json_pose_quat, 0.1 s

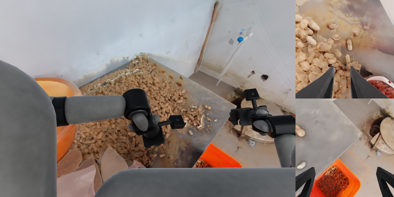R 472 -367 88, 72 -12 -69, 1 -98 18, 89. L 325 25 113, 6 -26 -96, -98 -18 -1, 22. Base. Camera 64 58 616, 69 0 -72, 0 -100 -1
{"right": {"position": [0.472, -0.367, 0.088], "rotation": [0.080, 0.917, 0.039, 0.388], "gripper": 0.089}, "left": {"position": [0.325, 0.025, 0.113], "rotation": [0.082, 0.761, -0.634, 0.110], "gripper": 0.022}, "base": [0.000, 0.000, 0.000]}

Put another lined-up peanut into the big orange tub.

{"right": {"rotation": [0.081, 0.917, 0.039, 0.388]}, "left": {"position": [0.322, 0.009, 0.076], "rotation": [0.085, 0.783, -0.604, 0.120], "gripper": 0.024}}
